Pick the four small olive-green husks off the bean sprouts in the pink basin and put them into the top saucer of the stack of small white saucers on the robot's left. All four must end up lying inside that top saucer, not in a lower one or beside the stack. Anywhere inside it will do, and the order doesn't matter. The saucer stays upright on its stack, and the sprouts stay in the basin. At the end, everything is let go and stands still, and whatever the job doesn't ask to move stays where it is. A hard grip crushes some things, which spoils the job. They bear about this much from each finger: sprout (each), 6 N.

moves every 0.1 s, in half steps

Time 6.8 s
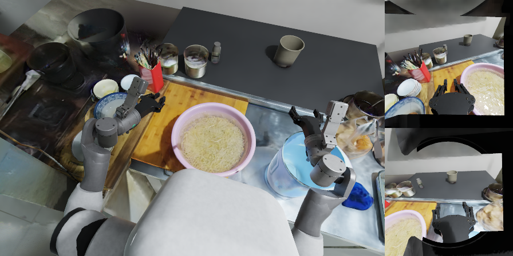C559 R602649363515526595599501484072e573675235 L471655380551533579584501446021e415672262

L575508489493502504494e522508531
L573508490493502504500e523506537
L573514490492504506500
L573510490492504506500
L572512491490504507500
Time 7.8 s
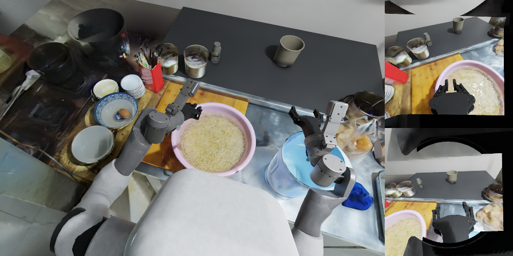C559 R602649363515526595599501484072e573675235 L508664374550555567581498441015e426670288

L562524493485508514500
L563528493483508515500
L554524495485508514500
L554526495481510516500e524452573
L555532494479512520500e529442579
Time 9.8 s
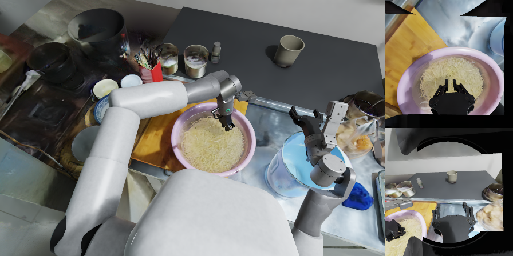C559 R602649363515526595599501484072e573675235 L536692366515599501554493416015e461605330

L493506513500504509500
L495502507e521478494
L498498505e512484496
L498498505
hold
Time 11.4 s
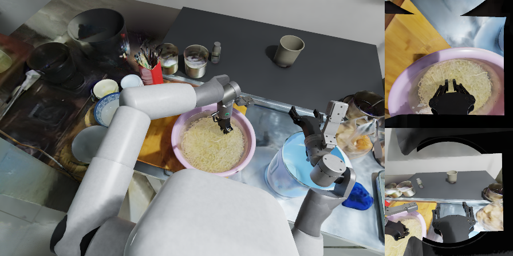C559 R602649363515526595599501484072e573675235 L536701367512599500553493415015e468603329

L498510505501500502491
L497508504501500502491e510496497
L496508502501500502495e508494498
L497506499
L498504496
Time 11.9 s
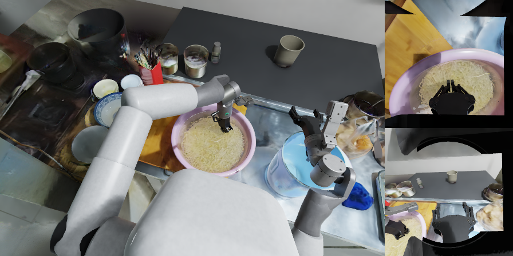C559 R602649363515526595599501484072e573675235 L535701368512599501553494415004e469602328

L498504496
L498494496
L499484498
L499462498
L501442502
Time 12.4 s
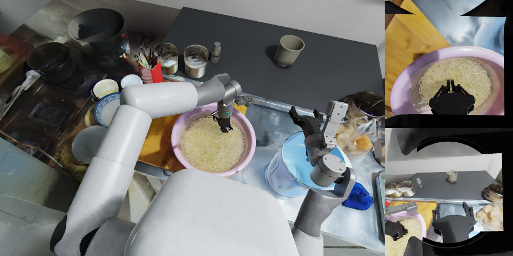C559 R602649363515526595599501484072e573675235 L535698367511599500553494415004e469601328

L502454508
L504478507
L501494502
L501494502
L502494504
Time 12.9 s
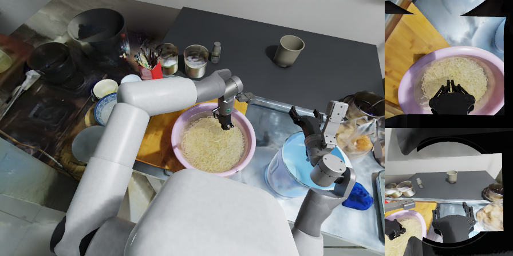C559 R602649363515526595599501484072e573675235 L535694367511599500553494415004e468598328

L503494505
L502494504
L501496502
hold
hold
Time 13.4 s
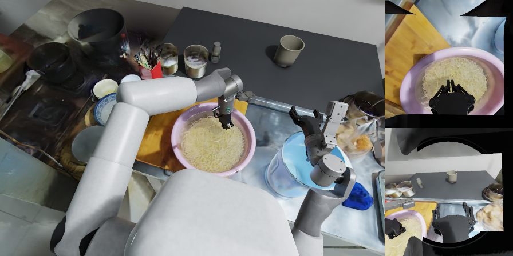C559 R602649363515526595599501484072e573675235 L535694368511599500553494415004e467597328

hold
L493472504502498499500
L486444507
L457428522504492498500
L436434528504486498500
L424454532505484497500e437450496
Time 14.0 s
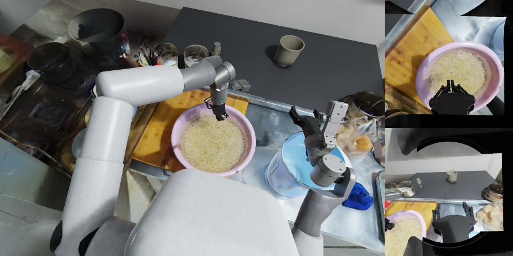C559 R602649363515526595599501484072e573675235 L526681372513599503559495419003e458589328

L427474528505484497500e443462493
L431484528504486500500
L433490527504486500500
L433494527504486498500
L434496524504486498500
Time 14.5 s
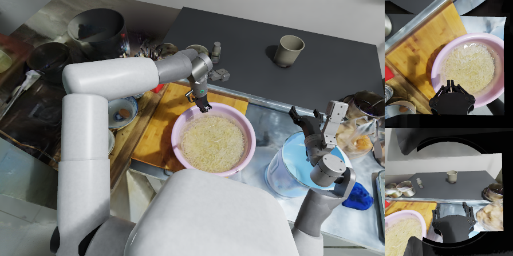C559 R602649363515526595599501484072e573675235 L509677378514599509569497427003e445583327

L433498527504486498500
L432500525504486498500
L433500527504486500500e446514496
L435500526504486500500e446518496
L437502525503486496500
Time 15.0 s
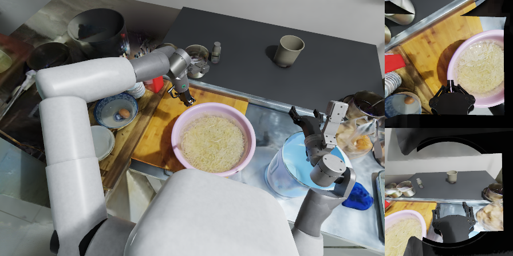C559 R602649363515526595599501484072e573675235 L493677385514598514577498436003e432584325

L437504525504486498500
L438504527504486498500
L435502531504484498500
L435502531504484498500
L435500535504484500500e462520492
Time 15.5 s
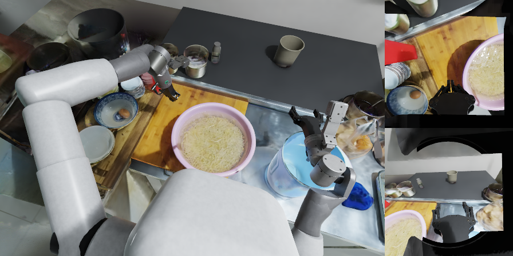C559 R602649363515526595599501484072e573675235 L478677393513597519584499446003e423586323

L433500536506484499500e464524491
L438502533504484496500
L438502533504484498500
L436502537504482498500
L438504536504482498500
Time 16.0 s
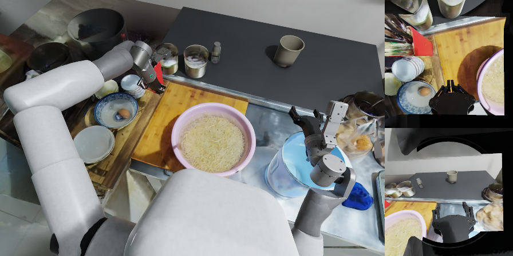C559 R602649363515526595599501484072e573675235 L462677401512596525591499459003e416590321

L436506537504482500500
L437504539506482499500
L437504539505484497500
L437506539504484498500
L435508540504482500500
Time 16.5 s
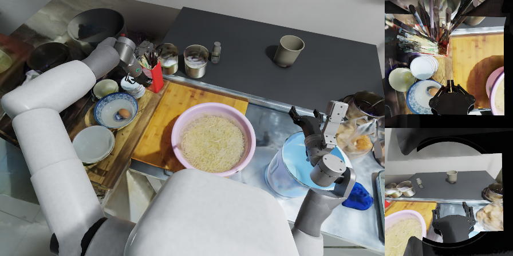C559 R602649363515526595599501484072e573675235 L447677411510595531596499472003e415593321

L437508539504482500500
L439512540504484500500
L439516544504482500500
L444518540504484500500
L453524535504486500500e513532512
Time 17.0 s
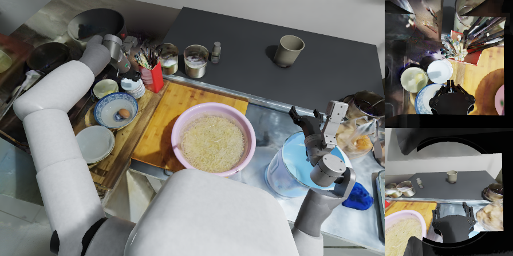C559 R602649363515526595599501484072e573675235 L433679421506593536599499486003e417597323

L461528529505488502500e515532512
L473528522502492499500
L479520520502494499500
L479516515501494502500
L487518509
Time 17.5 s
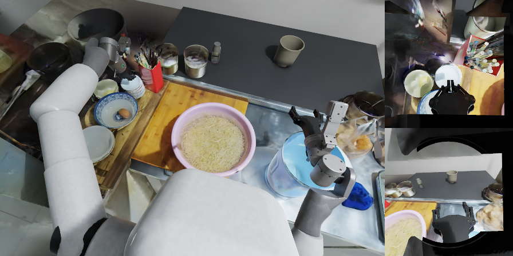C559 R602649363515526595599501484072e573675235 L427684427504592539600499493003e421602325

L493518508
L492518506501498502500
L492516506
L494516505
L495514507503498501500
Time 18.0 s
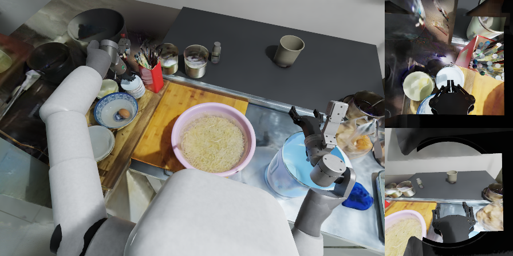C559 R602649363515526595599501484072e573675235 L426687428503592540600500494003e424605327

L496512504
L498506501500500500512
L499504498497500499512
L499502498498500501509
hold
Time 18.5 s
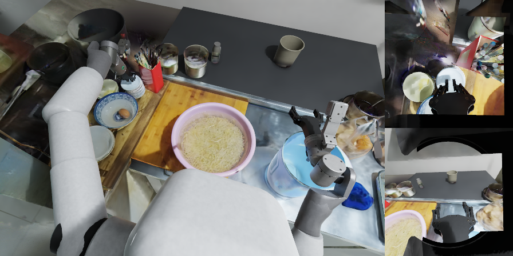C559 R602649363515526595599501484072e573675235 L426688429503592540600500494014e424606327

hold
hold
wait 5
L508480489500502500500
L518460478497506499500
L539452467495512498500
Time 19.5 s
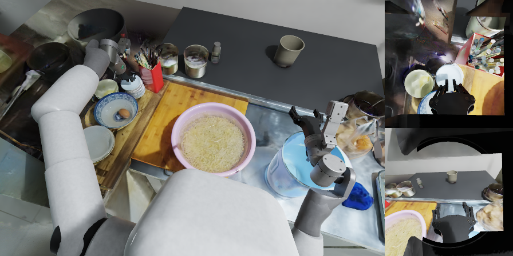C559 R602649363515526595599501484072e573675235 L427684425503592538600500492014e420602325

L552458460496516500500
L551468463496514500500
L553476462495514498500
L560482459495518498500
L558486460496518500500
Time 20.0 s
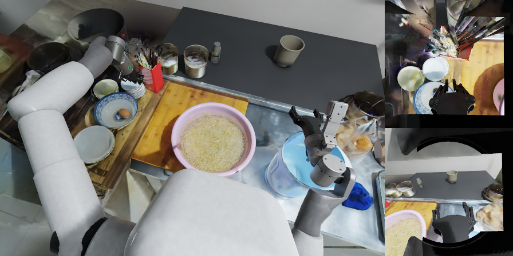C559 R602649363515526595599501484072e573675235 L440678416507594533598500479014e415596321

L559490461495518503500
L562494458494518501500
L559496461494518501500
L561496460496518500500
L563496461496518502500
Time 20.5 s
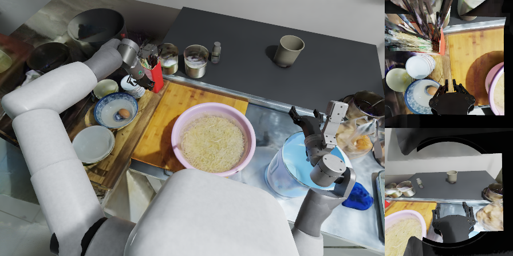C559 R602649363515526595599501484072e573675235 L453678406510596527594500465014e414593320

L563496461496518500500
L562496464495518503500
L566496462495518503500
L565496465496518502500
L562498464496518502500
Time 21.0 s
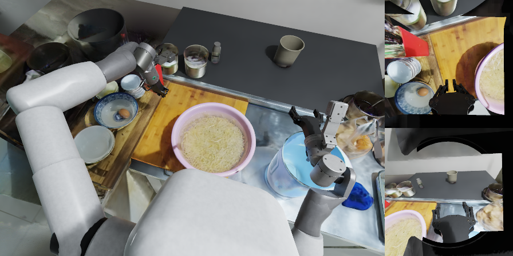C559 R602649363515526595599501484072e573675235 L468677397512597522588500452014e418591322

L564498463495518503500
L563498466494516501500
L564496468496516502500
L568498466496518502500
L566498467496518502500
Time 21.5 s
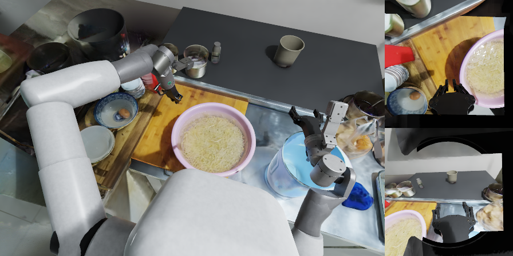C559 R602649363515526595599501484072e573675235 L483677389513598516580499440014e424589324

L564500468495516503500e543482510
L567502464495516503500e549480509
L560498472496516502500
L561498474496516502500
L566500471496516502500
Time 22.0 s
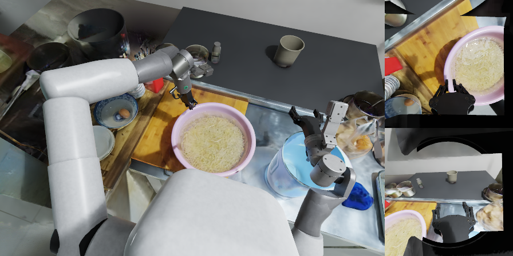C559 R602649363515526595599501484072e573675235 L499677382514599510571497430014e435586326

L566502471496514502500
L563506470496514502500e555492506
L566510471495516503500e561492505
L559508475497514504500
L555518477497512504500
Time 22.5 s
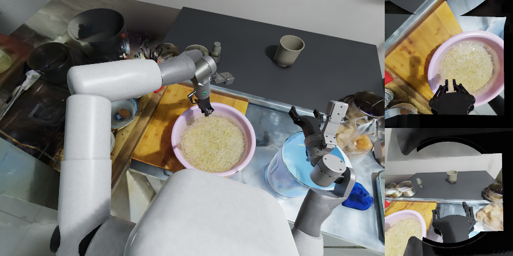C559 R602649363515526595599501484072e573675235 L515679375513599506562496422014e448585328

L560528472496514504500
L559530470495514503500
L545534477496510502500
L530536485498506501500e539508498
L525536487498506501500e534506496
